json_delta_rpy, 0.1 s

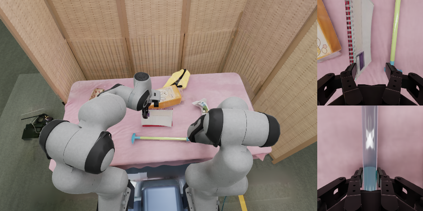R 309 -298 28, 0 0 -100, -100 3 0, 25. L 413 72 193, -1 1 -100, -100 1 1, 55. Camera -168 -22 1184, 54 2 -84, 1 -100 -1

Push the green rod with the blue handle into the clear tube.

{"right": {"grip": 0.00}, "left": {"position": {"x": -14.0, "y": 23.0, "z": -5.9}, "rotation": {"roll": -0.2, "pitch": 0.0, "yaw": -0.1}}}
